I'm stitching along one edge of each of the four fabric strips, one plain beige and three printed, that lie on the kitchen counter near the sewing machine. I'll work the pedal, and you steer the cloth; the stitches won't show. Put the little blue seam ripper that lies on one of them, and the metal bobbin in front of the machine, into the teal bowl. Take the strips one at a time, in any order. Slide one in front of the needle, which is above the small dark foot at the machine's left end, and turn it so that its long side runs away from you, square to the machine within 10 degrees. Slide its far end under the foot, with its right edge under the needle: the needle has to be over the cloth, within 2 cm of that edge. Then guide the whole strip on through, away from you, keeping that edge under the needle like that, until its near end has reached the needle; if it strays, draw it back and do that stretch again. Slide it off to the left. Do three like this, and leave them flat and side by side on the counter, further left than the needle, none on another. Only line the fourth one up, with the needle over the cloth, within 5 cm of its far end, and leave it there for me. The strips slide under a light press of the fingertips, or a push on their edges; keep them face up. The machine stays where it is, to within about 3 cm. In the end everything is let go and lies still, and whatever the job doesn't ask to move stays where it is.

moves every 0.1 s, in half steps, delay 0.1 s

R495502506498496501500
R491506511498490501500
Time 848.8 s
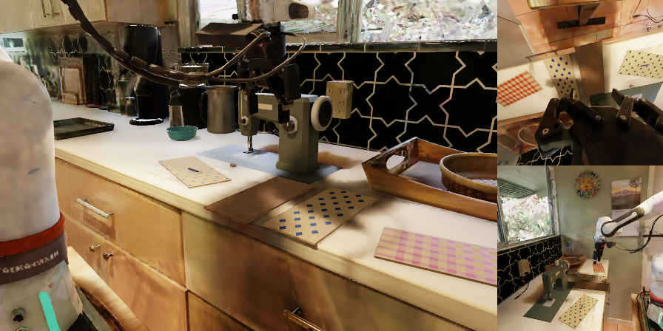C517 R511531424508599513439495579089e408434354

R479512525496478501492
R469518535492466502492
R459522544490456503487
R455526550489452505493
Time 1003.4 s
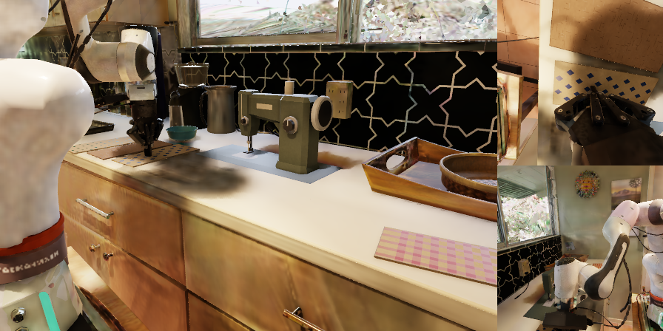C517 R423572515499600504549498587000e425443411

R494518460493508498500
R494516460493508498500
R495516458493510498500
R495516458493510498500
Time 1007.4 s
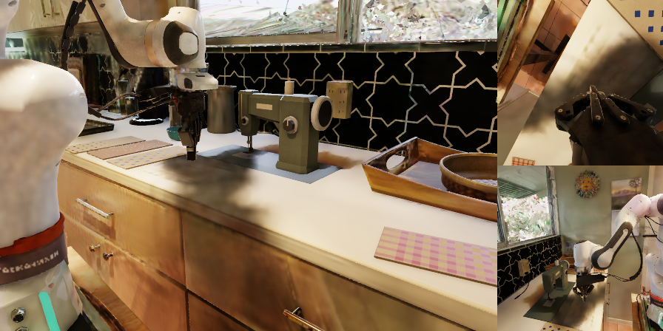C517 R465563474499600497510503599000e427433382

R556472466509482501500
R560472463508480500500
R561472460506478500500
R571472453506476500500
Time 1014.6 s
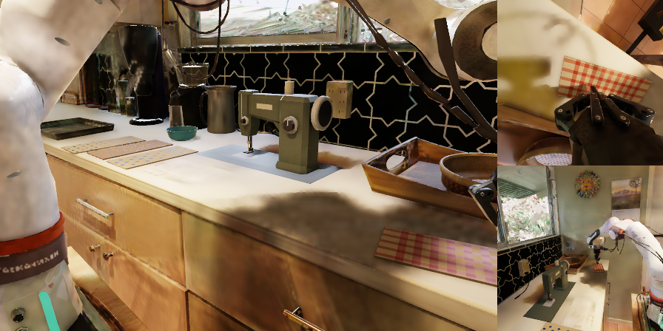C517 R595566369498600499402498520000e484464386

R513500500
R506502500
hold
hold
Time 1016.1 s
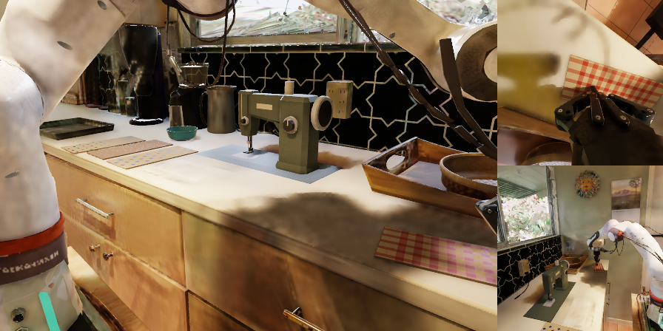C517 R599572369500600500402500519000e486467385

R493538498
R493536498
R487536504500502500500
R478534509500504500500
R461534522501508502500
R444534534499512502500
R426532546499516504500
R407532560500518506500
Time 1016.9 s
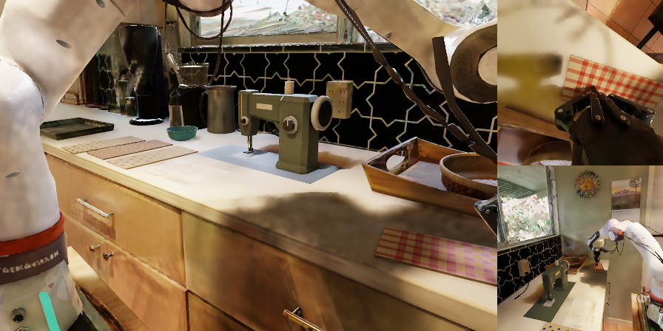C517 R598571369503600500402503521000e485466386

R392534565500518508500
R385532562499518509500
R380532558499518511500
R376532553497518511500
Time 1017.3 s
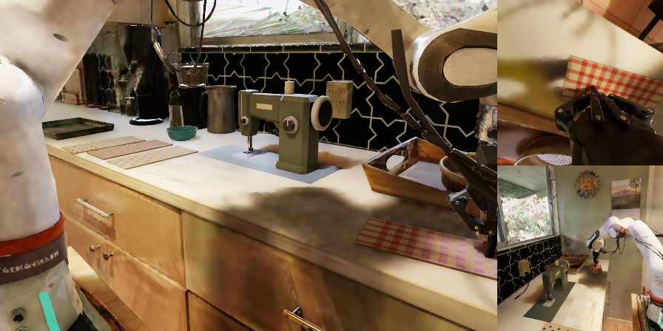C517 R592571377505600501404504528000e480460389

R375530549497518511500
R374530547497518511500
R376530545495518512500
R375530543495518512500
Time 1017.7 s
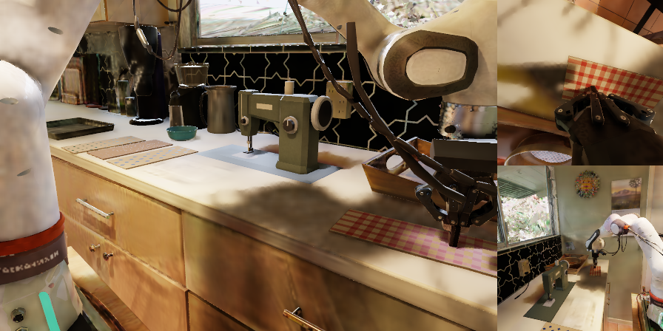C517 R583571385505600502406504535000e473454390

R377530542495518510500
R377532542495518510500
R375532543495518510500
R375532543495516512500
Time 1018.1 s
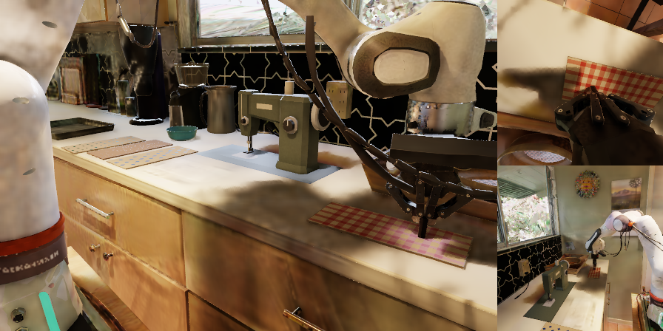C517 R574572392505600502409503542000e467450391

R374528541495516512500
R376528540495516510500
R378530540495518510500
R378528540495518510500
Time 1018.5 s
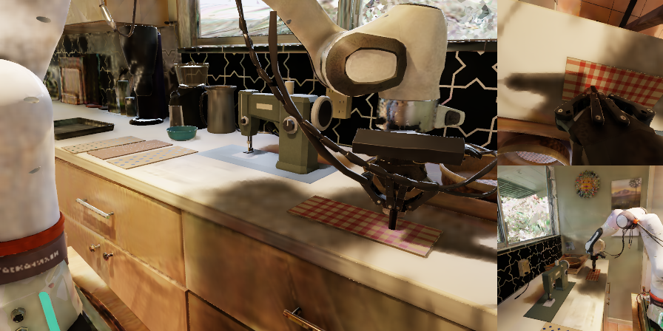C517 R565572399504600502413503549000e461445391

R378526538495518510500
R380528537495518510500
R381528536494516508500
R381528536496516507500
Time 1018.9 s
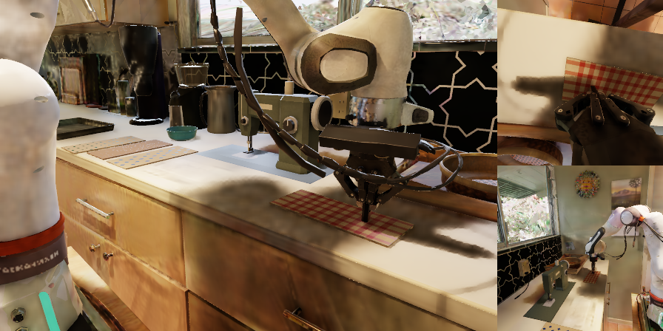C517 R555572407503600502417502556000e455442390

R381526535496518507500
R381522535495518510500
R381520536495518510500
R385520535494518508500
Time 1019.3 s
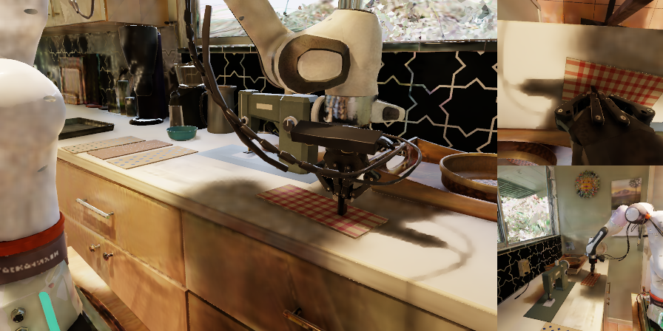C517 R546572413503600502422501562000e450439388

R388520537495518506500
R390522536495518506500
R392522537495518506500
R392522537495518506500
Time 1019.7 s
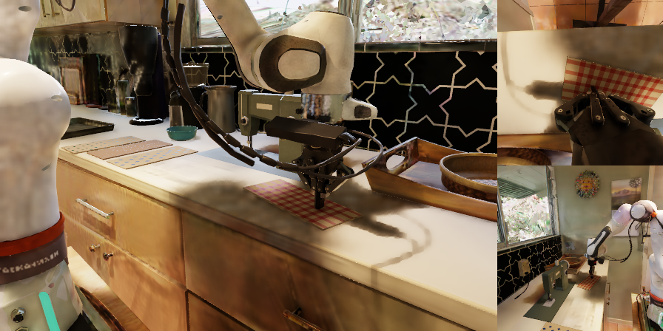C517 R536572421502600502427501569000e445437386

R394522537495518506500
R394522535495520506500
R395522534495520506500
R395522534495520506500
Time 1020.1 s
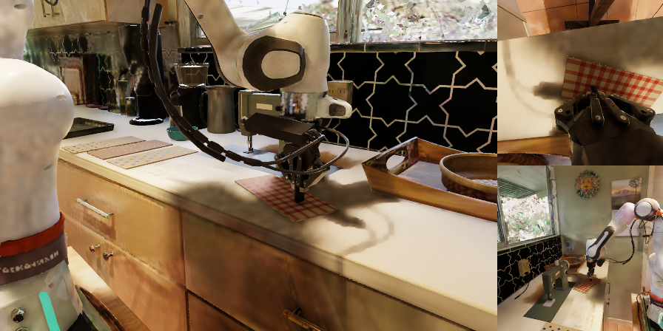C517 R527572428502600502434500575000e442436384

R397522534495522506500
R397522534495522504500
R399524533493524504500
R399524533493524504500
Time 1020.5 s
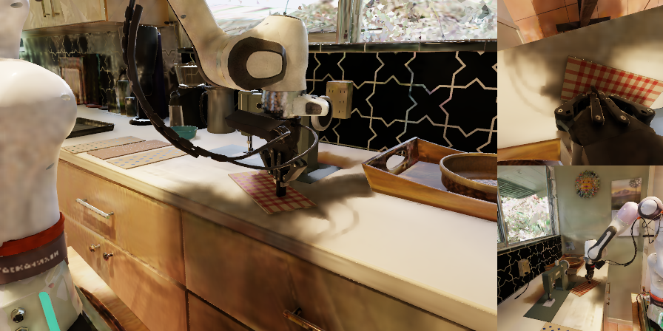C517 R518572436502600502442499582000e439435383

R401524531495524504500
R403524530495524504500
R404524527495526504500
R404524527493528504500
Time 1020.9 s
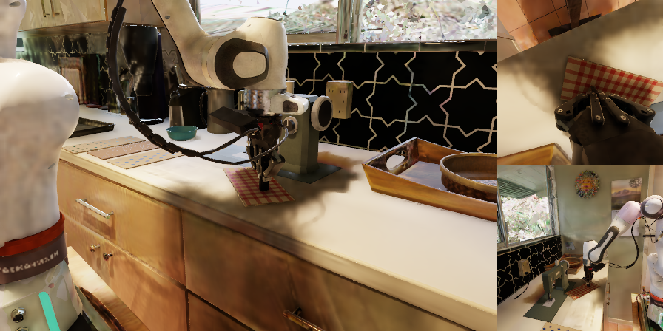C517 R509572444501600503452498588000e437434382

R404526527493528504500
R406526529492528502500
R408526526492528502500
R408528526492530502500
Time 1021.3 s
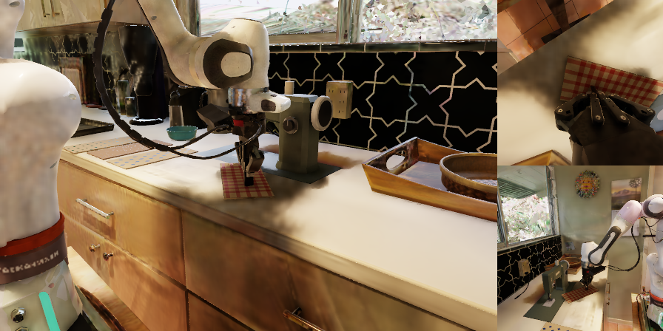C517 R500572452501600503465498594000e435434383

R407528524492530502500
R409530524492530502500
R408530522492530502500
R410530521492530502500
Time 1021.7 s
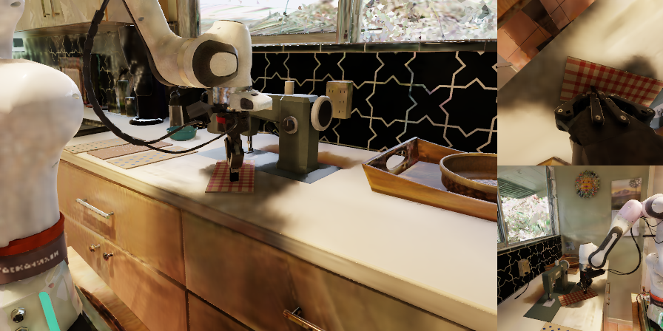C517 R491572460501600503480497598000e433434384

R410532519492530502500
R412532519492530502500
R414530518492530502500
R414532518492530500500
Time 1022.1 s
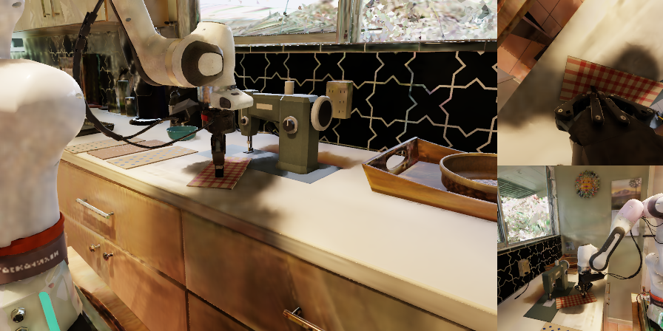C517 R481572467500600503494497600000e432434386

R416534520492530500500
R419536521492530500500
R420534520490530501500
R421538522490530501500
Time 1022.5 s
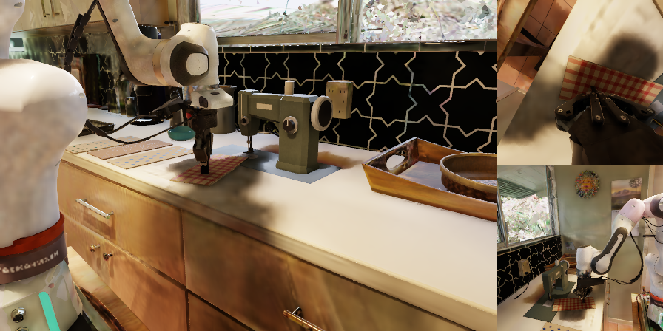C517 R471572474500600504509496599000e430434387

R425534521490528501500
R431536519490524501500
R444536509490520501500
R451536505489516499500
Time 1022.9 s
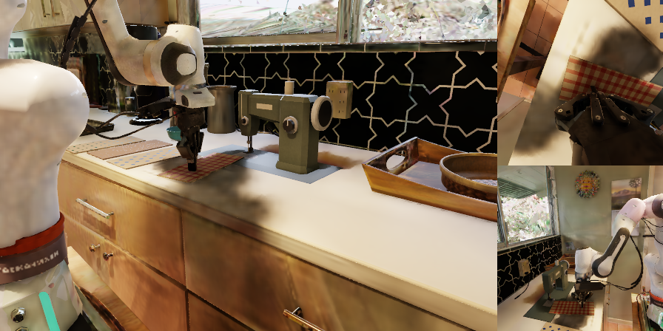C517 R463572480499600504522496597000e429434389

R456534501489514499500
R460534498489512499500
R461534495489510499500
R466534492489508499500
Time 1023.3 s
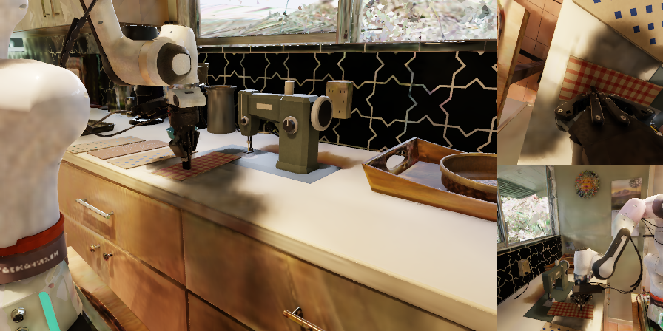C517 R459572483500600505529496596000e429435390

R468534491489508499500
R468534491489508499500
R466534492487508500500
R470534490487506500500
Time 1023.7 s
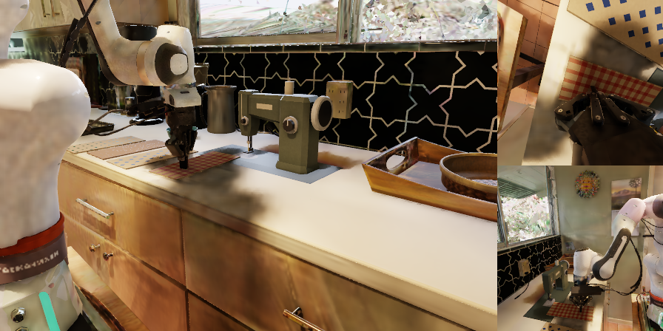C517 R456572484500600505532496595000e428435391

R473534485487504500500
R478534482487504500500
R481534479487502500500
R481534479487502500500
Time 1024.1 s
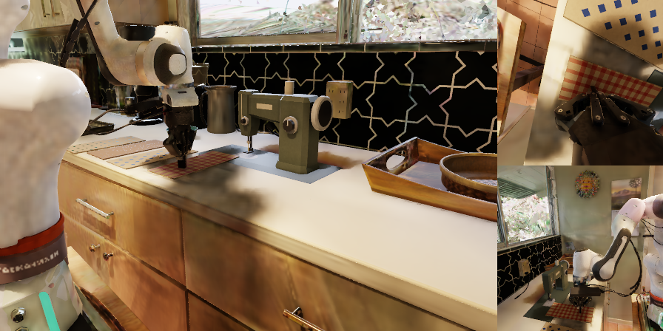C517 R455572485500600505534495594000e428435392

R500500500500500500500
hold
hold
R498504494
R498504492
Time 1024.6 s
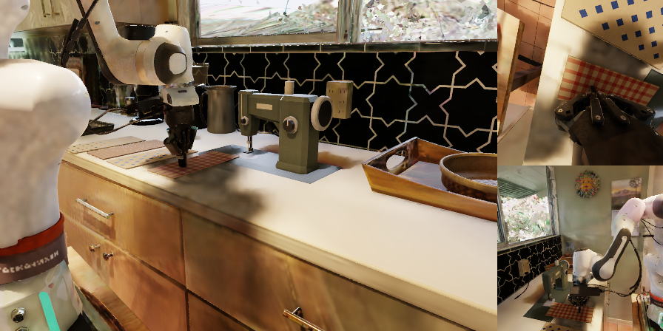C517 R456571486500600506534494594000e428435392

R498506492
R498504492
R496504493
R496502495
R496500495
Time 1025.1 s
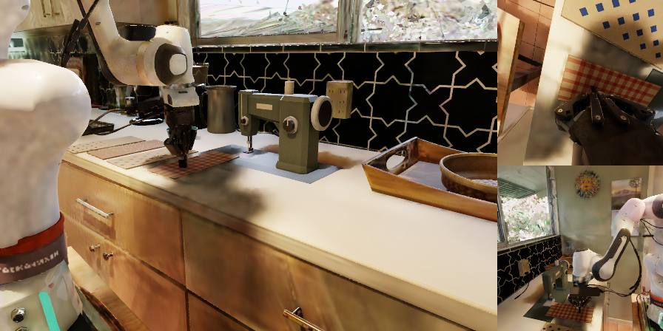C517 R456572486500600506534495594000e428435392

R496500495
R496500495
R496500495
R498500494
R498500494
R498500494
R498500494
R498500494
R498500494
R498500494
R498500494
R499500496
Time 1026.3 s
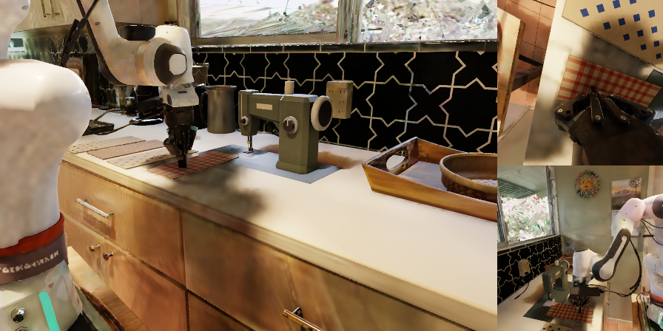C517 R455572486500600505534495594000e428435392

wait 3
R499508498
R500516500
R507514504498500492500
R513514509494500487500
R523514514489502476500
R534512521486504469500
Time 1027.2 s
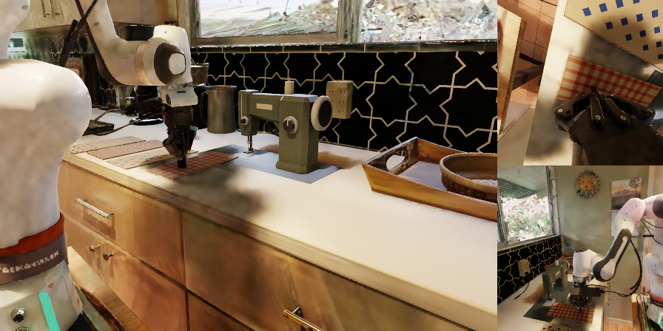C517 R455572485502600504533496594000e428435392

R542512529484506463500
R547512538484506461500
R551512545484508461500
R551510549486508462500
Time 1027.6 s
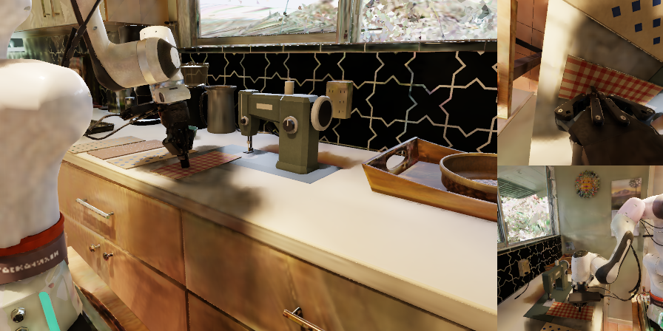C517 R458572485518598495533499594000e428436395

R544512547491506469500
R540512548494504473500
R537512545494504475500
R537512545494504475500
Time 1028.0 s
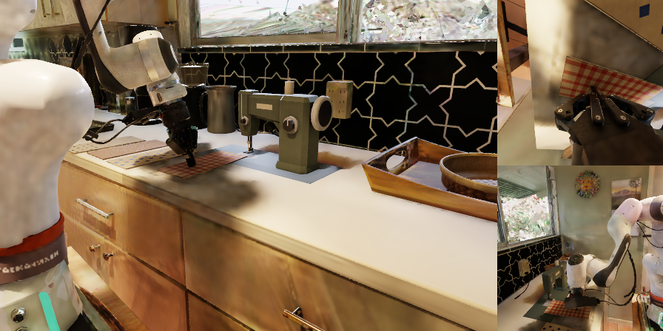C517 R463571487531594488534501594000e428438400

R532512543497504478500
R531510545497502478500
R531510545497502478500
R528510544497502478500
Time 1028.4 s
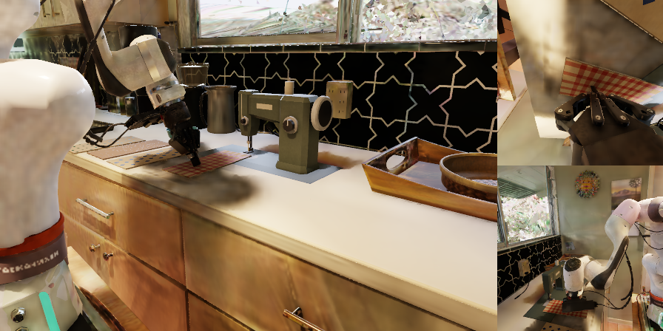C517 R465571489539591484535502594000e427439404

R523512541501502483500
R518512538503500489500
R515512535504500493500
R514512533504500493500
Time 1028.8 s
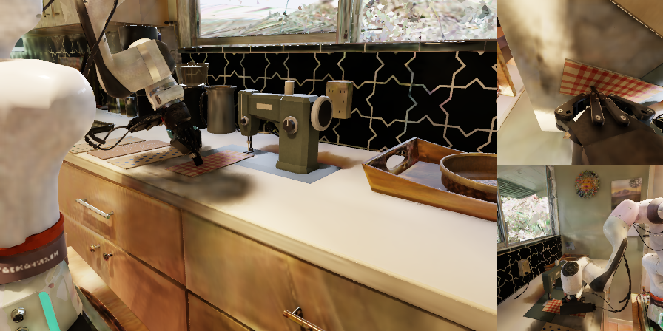C517 R467571490544588481536502593000e427441407

R514512533504500493500
R509512531505500494500
R505512522
R500512513
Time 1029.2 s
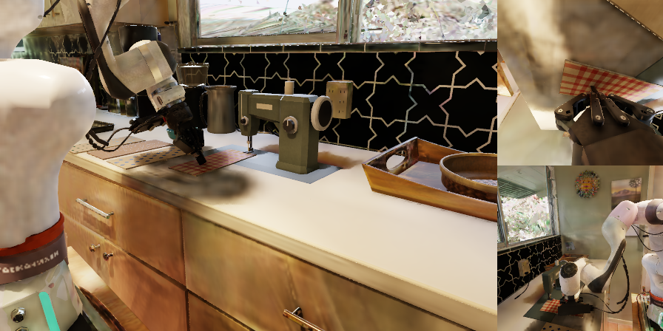C517 R469571493546587482536500593000e427442408

R498512507
R497512503
R496512501
R496512499
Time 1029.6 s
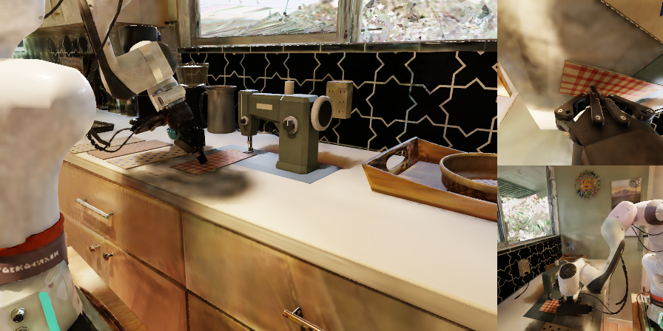C517 R469571494547586483536499593000e427442409

R496512499
R494500500
R494488500
R489458499502500506514
R485430498503500510513
R470392497505500517540
R457360490508498527538
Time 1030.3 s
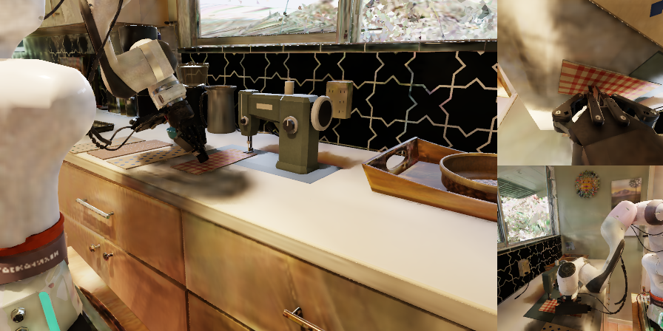C517 R469569496546587484537498593013e427442408

R449350484509498531540
R447352477509496531540
R454380472506496525540
R461408470505494522540
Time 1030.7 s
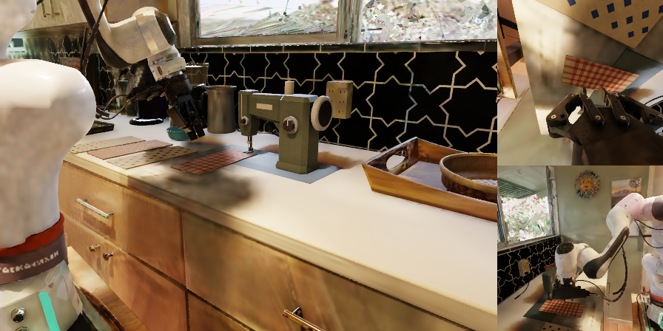C517 R464552498536592488538497592043e426437399

R470442471501494516540
R477464474500496513534
R482476474499496509525
R484478474499496509517
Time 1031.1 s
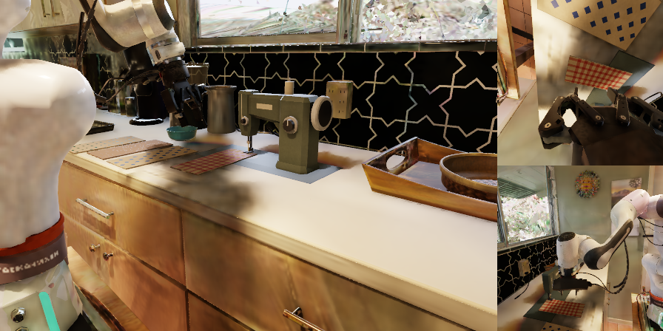C517 R462546497532594490538497593077e426436394

R484478476499496509508
R484478476499496509500
R489478476500496506500
R492480481
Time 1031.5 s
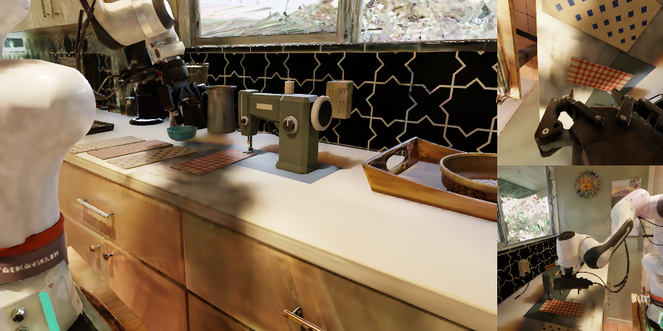C517 R461545496530595489537499593089e426435393

R495488485
R497496490
hold
R501506502
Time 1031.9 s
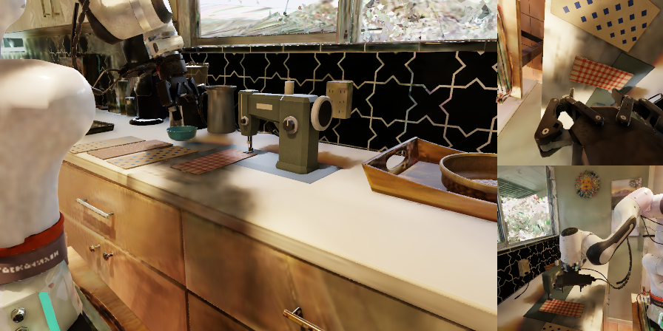C517 R460542494529595490536499593089e425434389

R502504506
R502504508
R502502508
R502502508
R502502508
R502502508
R502502508
R502502508
R502502508
R502500508
